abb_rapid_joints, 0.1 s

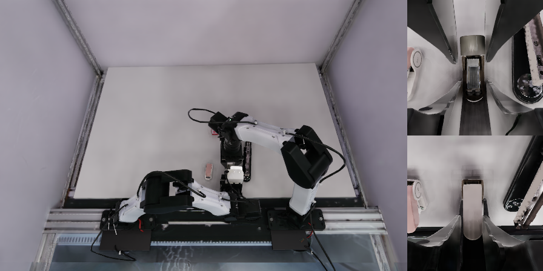R joints 44 104 72 -58 0 45, 199 -79 62, 1 0 -100, 0 -100 0, 21. L joints -88 126 71 -23 -72 -76, 163 -78 19, 95 -3 -31, -3 -100 -1, 26. Camera -167 -6 957, 49 3 -87, 0 -100 -3
T_ROB_R: MoveAbsJ [44.0,103.7,72.1,-57.9,0.4,44.8], vmax, fine, tool0;
T_ROB_R: g_MoveTo 21.1;
T_ROB_L: MoveAbsJ [-88.2,125.7,70.9,-23.3,-71.7,-76.3], vmax, fine, tool0;
T_ROB_L: g_MoveTo 26.2;

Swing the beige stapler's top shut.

T_ROB_R: MoveAbsJ [45.8,101.5,69.2,-56.5,1.1,48.1], vmax, fine, tool0;
T_ROB_R: g_MoveTo 18.2;
T_ROB_L: MoveAbsJ [-88.2,125.5,71.2,-23.5,-71.6,-76.5], vmax, fine, tool0;
T_ROB_L: g_MoveTo 0.0;
